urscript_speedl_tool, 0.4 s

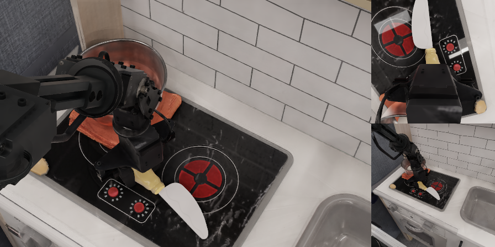R -56 602 353, 1 100 2, -81 2 -59, 28. Camera 616, 0 82 57, 100 0 0

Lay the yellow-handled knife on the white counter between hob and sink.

speedl(in_tool([0.002, 0.001, -0.042, 0.00, 0.01, 0.00]), a=5)
rq_move(255)
